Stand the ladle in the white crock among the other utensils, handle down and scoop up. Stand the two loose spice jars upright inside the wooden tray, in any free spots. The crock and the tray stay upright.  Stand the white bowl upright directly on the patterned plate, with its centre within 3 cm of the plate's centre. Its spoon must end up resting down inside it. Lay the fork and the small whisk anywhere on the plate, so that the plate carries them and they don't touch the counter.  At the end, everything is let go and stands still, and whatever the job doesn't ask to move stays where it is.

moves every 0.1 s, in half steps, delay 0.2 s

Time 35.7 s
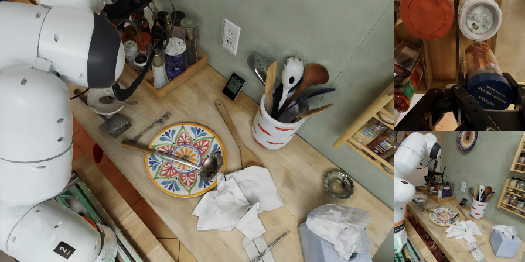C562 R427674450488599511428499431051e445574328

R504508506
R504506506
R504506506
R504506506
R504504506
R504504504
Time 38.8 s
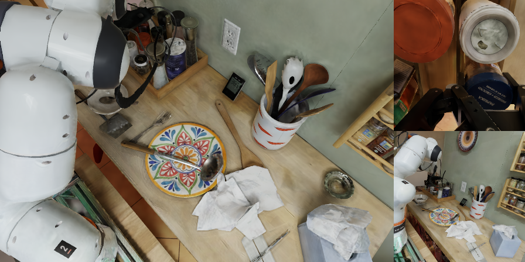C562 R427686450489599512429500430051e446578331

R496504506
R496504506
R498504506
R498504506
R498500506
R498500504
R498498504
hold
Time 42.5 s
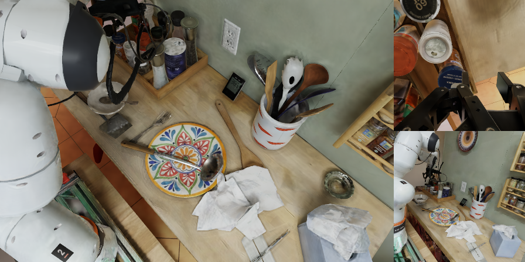C562 R424664433482598505407484466040e442563315

R561482338477590511500
R579490339477590511500
R589494343477590511500
R595498344477592511500
R598500348477592511500
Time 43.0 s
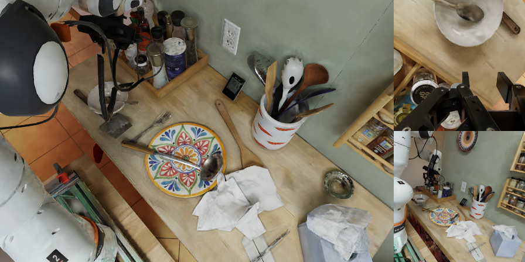C562 R434662407474596499405474518040e436553298

R598502352477592511500
R596502354479590513500
R594500358479590513500
R592500361479590513500
R592500363479592513500
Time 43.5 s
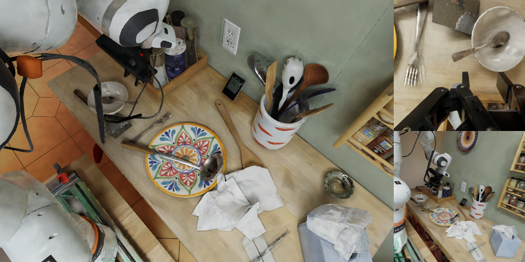C562 R455665382465594499430475567040e432549286

R590502365479592513500
R591506367479592515500
R593508369479590515500
R595518370479588515500
R597524374479586515500
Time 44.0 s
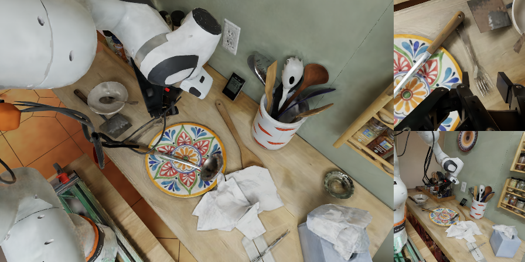C562 R476668356459591504476484596040e430548278

R592532387481576513500
R586540399483566511500
R572540420484554509500
R562540436486544507500
R548532459488532505500
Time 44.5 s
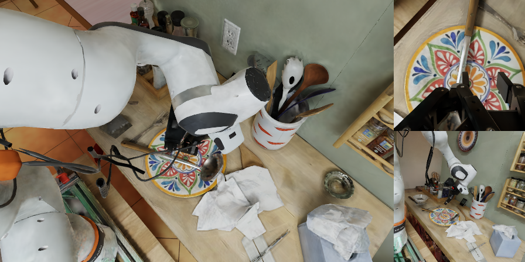C562 R492673335456589513517493598040e434548277

R539522474490526503500
R527512490494518500500
R522504497496514498500
R518500501496510496500
R516500501496510496500
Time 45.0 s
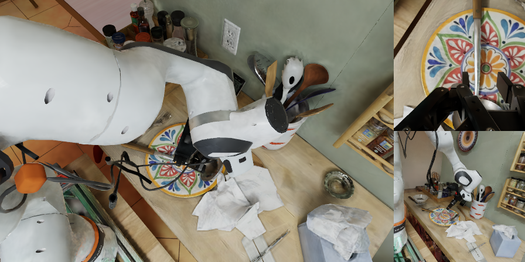C562 R498678328454587516530499595040e440548278

R516500501496510496500
R514500499496510496500
R512500499498506498500
R508500500
hold
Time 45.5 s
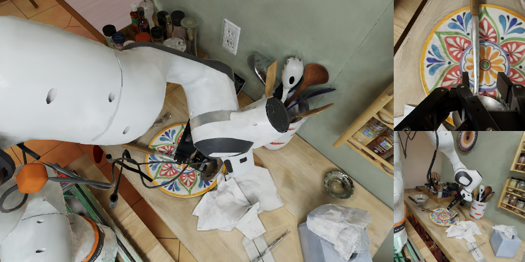C562 R499678328456588516534500594040e440549278

hold
hold
hold
hold
hold
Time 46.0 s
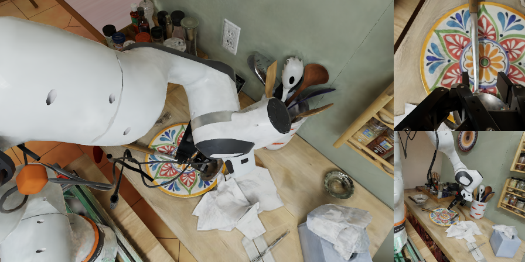C562 R500678328456588516534500594040e440549278

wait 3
R494510502
R490520505
R478550509
R469576514500498500500
R459590518
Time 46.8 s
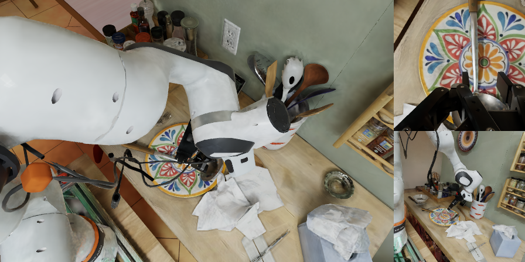C562 R500680328456588516534500594040e442549279

R453596523
R455584523
R459572518506498502500
R467554514506498502500
R473540512508498502500
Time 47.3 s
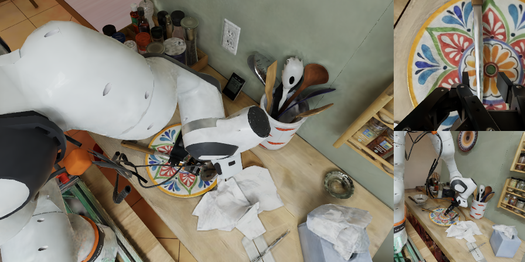C562 R494696331456589513533503594040e449551284

R476528509508498500500
R480520509508498500500
R482512507506498500500
R484506505506500500500
R486502505506500500500
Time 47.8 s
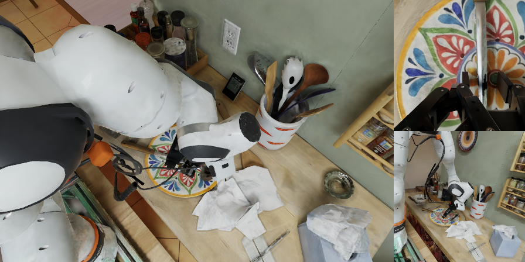C562 R491702332455589513533503594040e452553286

R488500505508500500500
R488500505508500500460
R488500503506500500460
R488500501506500500464
R492498498504500500473
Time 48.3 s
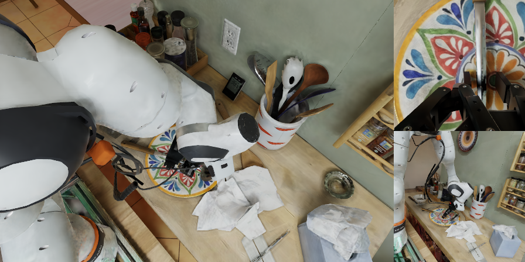C562 R491703333455588514533502594032e453553287

R496496498502500500483
R500494496502500500487
R500494496500500500487
R500494498500500500487
R500494498
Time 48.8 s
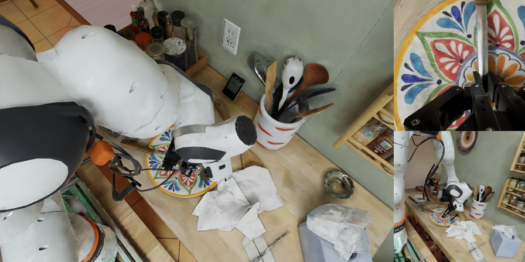C562 R490703333455588515532500595013e453553287

R502494500
R502496500
hold
R500488500
R498478500
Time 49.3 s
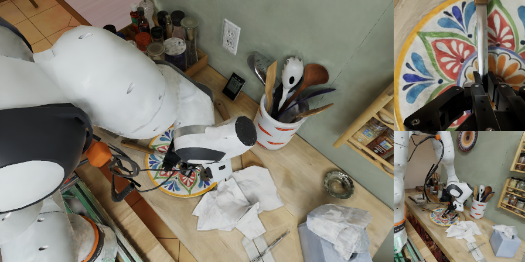C562 R490703333456588516533500595013e451552286

R496460500495500490490
R494444500493500482490
R494436496489500477490
R498434494486502473490
R517442487489502479490
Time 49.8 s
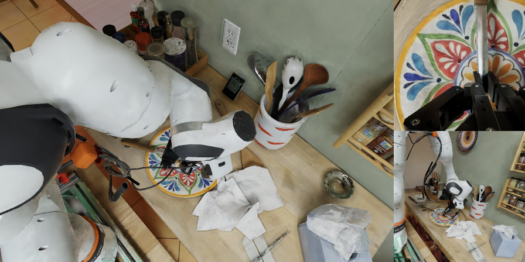C562 R490697334460591515532498595013e446551283

R535452480491502484490
R543432482495502490490
R543408482498500494490
R548370493505486484490
R552340505514472471490
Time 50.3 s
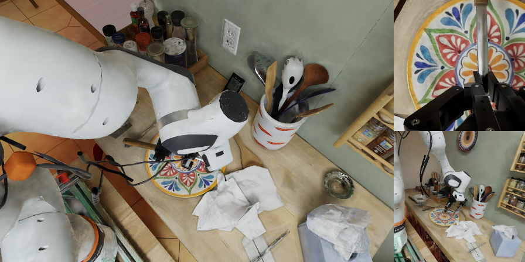C562 R495686331470595512531497595013e432548276

R553326515522458459490
R551324517527450452490
R547328517529446448490
R545334517529444448490
R549340521529442448490
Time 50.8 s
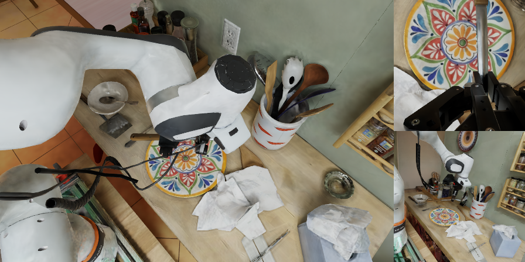C562 R506657334491597522505479598013e415549266

R556344525529442446490
R570352530531442446490
R580360534531442446490
R592374539531444446490
R603384546533444446490
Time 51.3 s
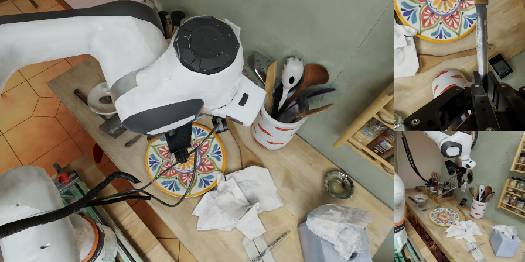C562 R515627338513590541462467586013e404553253

R621400551533446446490
R635412554531446444490
R658434557529450444490
R674450562527452442490
R674466560523456447490
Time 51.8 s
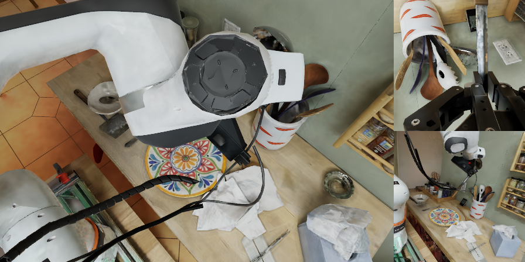C562 R533607343525571566424471559013e413553245

R670476558519462449490
R649480554514470457490
R631478547510476461490
R600480540504482470490
R576482534501486476490
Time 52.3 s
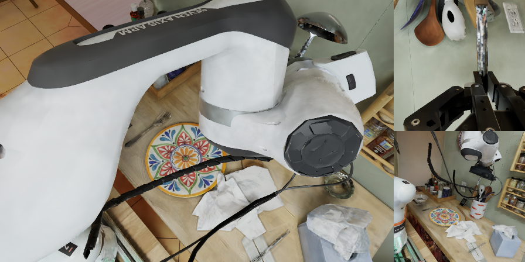C562 R557602350524550583407487535013e434551247

R554486527497490484490
R537492524495494490490
R529494520496496492490
R523496519496498494490
R521496517496498494490
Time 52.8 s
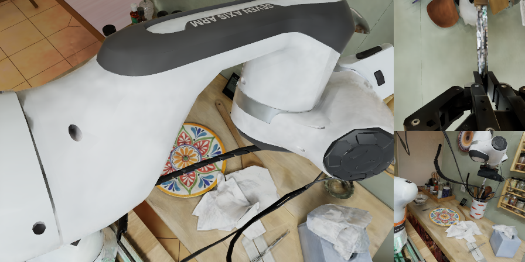C562 R563600352524547585405494530013e441550252

R521498515496498496490
R519498513
R515500511
R510502505
R504502502
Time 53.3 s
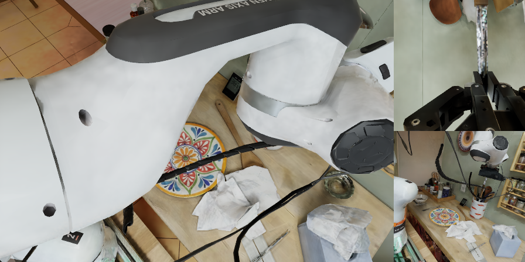C562 R566600354524547585404496529013e442550255

hold
R498498496
R496498496
R496498496
R494498498
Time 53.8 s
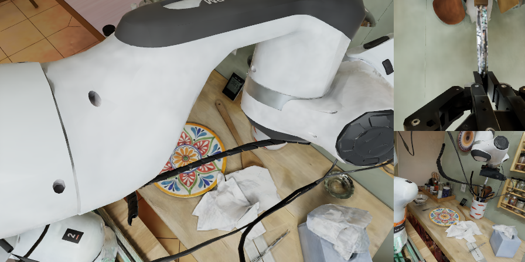C562 R567600354524548584404497529013e443550257

R494498498
R494498498
R494498498
R494498498
R494500498
R496502500
R496504500
R496504500
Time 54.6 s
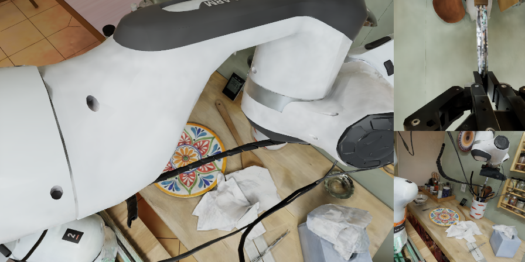C562 R567600354524547585404496529013e442550257

hold
hold
hold
hold
hold
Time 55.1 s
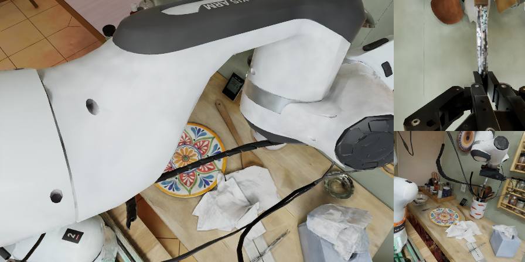C562 R566600354523547585404496529013e442550256

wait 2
R502512498
R502524498
R504554498
R506578498
R510600497
R512612501498504498490
R514614503496504496490
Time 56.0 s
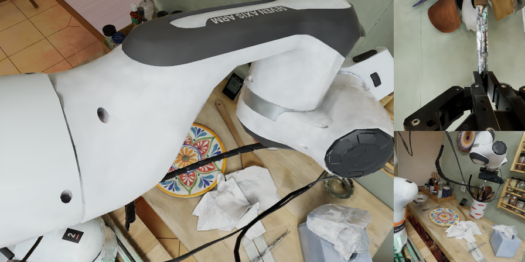C562 R564607354522547586404496528013e443550257

R516614505496504496490
R516612503494504496490
R516610503494502496490
R516596501
R518586497
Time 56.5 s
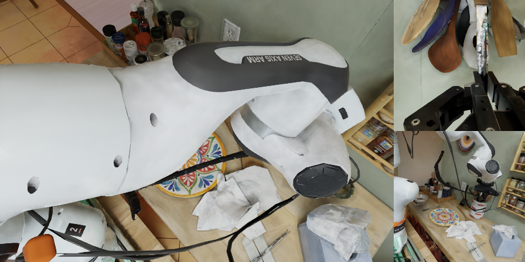C562 R564629354524546586404496529013e447550266

R518574493498500496490
R515566489
R515558485
R515554481500502496490
R515542481
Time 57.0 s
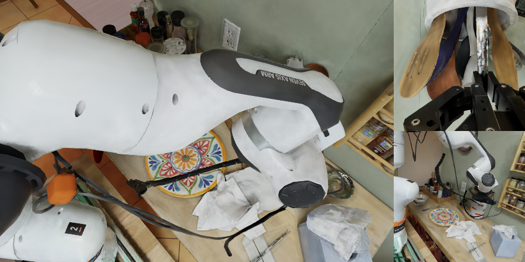C562 R563642354524546586404496528013e449550279

R515534481504502496490
R513524485
R511522485504500498490
R511518487
R511514489
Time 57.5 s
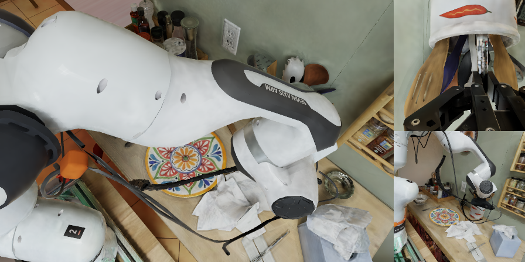C562 R564649351525543587404497529013e450552287

R511512489
R512510491
R512508491
R512508491
R512508491
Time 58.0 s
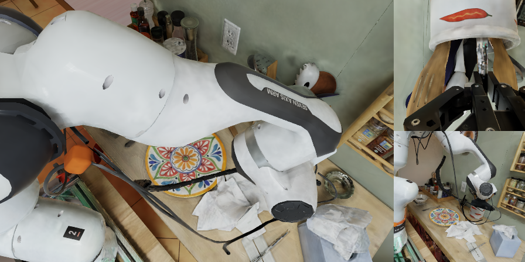C562 R564649351524543587404497528013e451553288

R510508491
R508506494
R506502496
R504500500
hold
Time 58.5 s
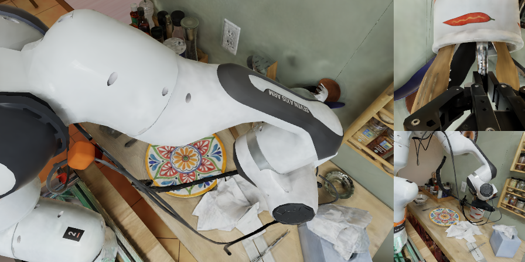C562 R565651350525543587404497529013e451553290

hold
hold
R500498500500500500519
R500498500500500500519
R500498500500500500519
R500498502500500500510
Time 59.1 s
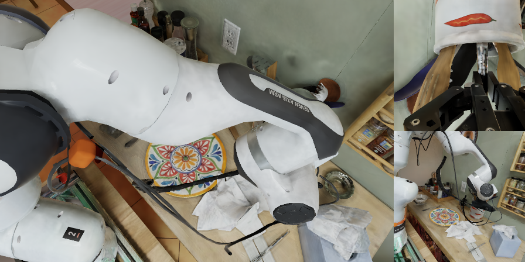C562 R565651350525543587404497529018e452553290

R498498504
R498498506
R496498506
R496498504
R496500504
R496500502
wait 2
R495498490
R491496476
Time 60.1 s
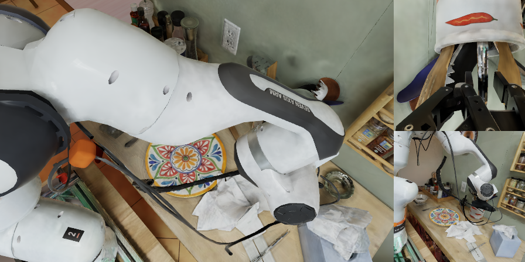C562 R565651350525543587404498529032e451553289

R481492443
R469486410
R458492368496504506518
R451496343493510512518
R457518342479520523514
R464534356472528532505
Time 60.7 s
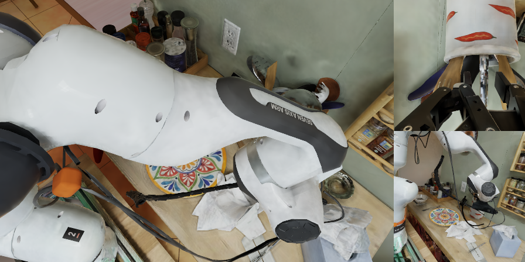C562 R564654333526553581405500531045e450551280

R473552375462532538500
R482570387452534541500
R488586387444536545500
R491598382439540548500
R495606374437542548500
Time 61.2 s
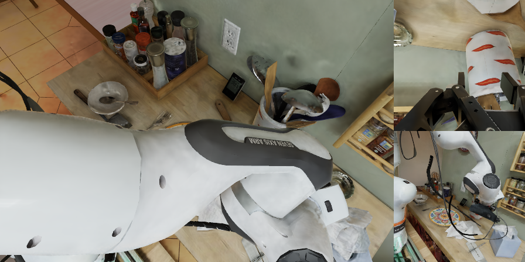C562 R561662306527576559414492550050e446550265

R498610368435542548500
R503604374436540544500
R505596380440536541500
R504582398448532537500
R503570408456528533500
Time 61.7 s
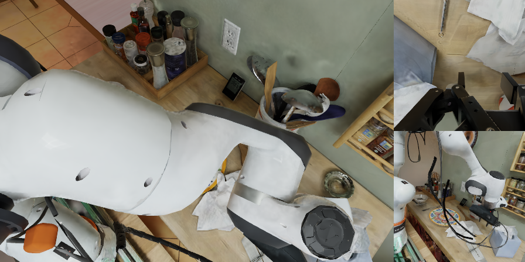C562 R560678286514596523429494570050e452552278

R502552428465522526500
R499538442475516521500
R498522460485512515500
R494512472491510513500
R493506480495508510500
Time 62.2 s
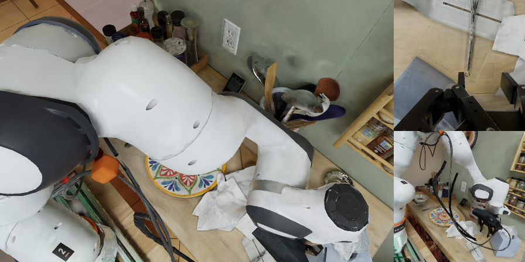C562 R562687275504600502437501577050e460557293

R489504485496508508500
R489504485498508508500
R487504485498508508500
R491504486498506506500
R496502492
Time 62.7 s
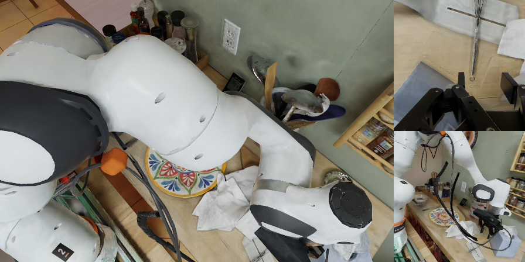C562 R562687274502600501438501579050e462559295

hold
hold
hold
hold
hold
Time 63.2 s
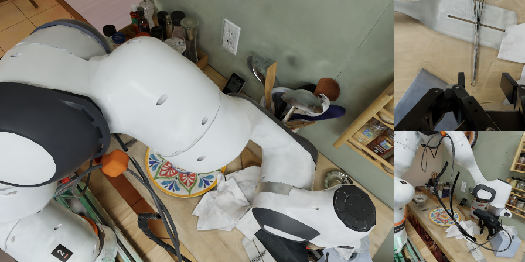C562 R561688273500600500440500580050e462559294

hold
hold
R500504500500500500478
R498508498500500500478
R498514498500500500482
R496520498502500500492
